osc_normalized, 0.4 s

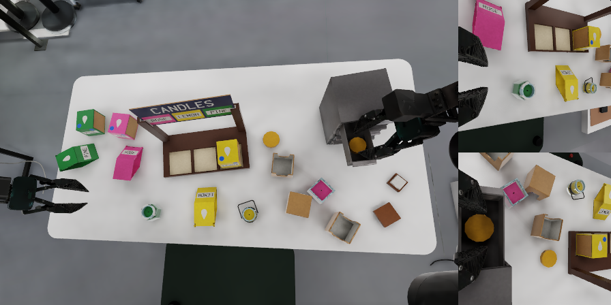R 502 -411 176, -8 50 -86, 99 14 -1, 46. L 348 317 157, 2 -64 -77, -100 -4 0, 30. Camera 305 -201 861, 24 16 -96, 4 -99 -15

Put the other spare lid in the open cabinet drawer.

[-0.047, -0.104, 0.355, -0.118, 0.052, -0.156, -0.14, 0.000, 0.000, 0.000, 0.000, 0.000, 0.000, 0.37]
